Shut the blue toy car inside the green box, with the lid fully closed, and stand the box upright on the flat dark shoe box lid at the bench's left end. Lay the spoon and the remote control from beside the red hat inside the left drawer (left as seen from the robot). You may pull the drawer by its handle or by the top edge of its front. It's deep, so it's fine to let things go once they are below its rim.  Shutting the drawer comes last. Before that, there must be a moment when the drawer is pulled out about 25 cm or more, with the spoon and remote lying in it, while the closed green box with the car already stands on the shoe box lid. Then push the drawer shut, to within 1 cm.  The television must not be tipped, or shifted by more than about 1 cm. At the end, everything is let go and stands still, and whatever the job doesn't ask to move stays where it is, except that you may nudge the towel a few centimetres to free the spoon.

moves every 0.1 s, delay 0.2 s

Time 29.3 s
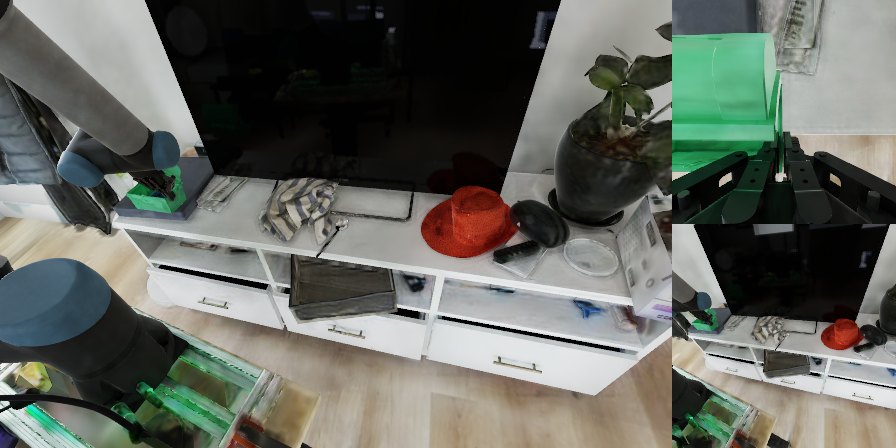C545 R368641433505598521597500474004

R459520577505500498496
R462525572505500499496
R470525557504500499496
R476525545
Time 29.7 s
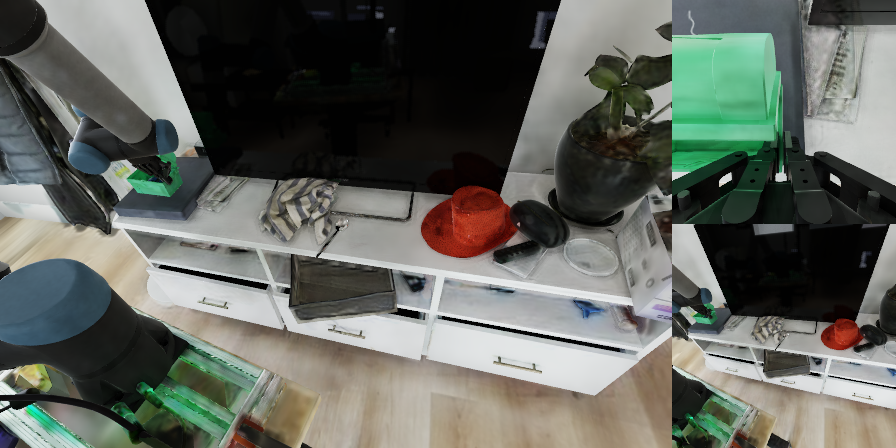C545 R357643455507596527597500474004

R484522529
R490520518
R494514510
R496509505
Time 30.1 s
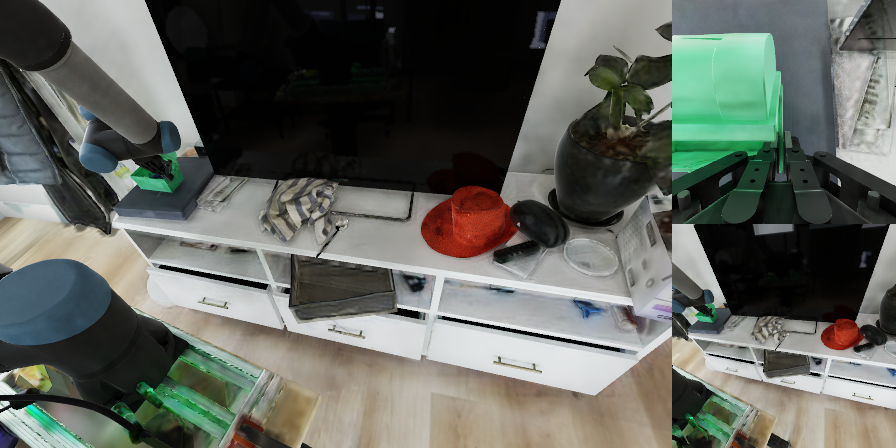C545 R351649466508595529596500474004

R498505503500500500518
R498502502500500500518
R499501501500500500518
R499500501500500500518
